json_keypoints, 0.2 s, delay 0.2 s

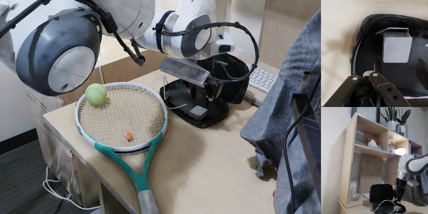R 820 -105 62, 19 -1 -98, 11 99 1, 49. Camera 37 -460 604, 70 45 -55, 54 -84 0
{"arm": {"points": [797.7, -103.3, 180.2, 816.7, -138.8, 62.1, 824.0, -70.6, 62.7]}}

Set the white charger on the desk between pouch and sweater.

{"arm": {"points": [798.0, -98.3, 144.4, 817.1, -135.1, 26.7, 826.1, -67.4, 26.8]}}
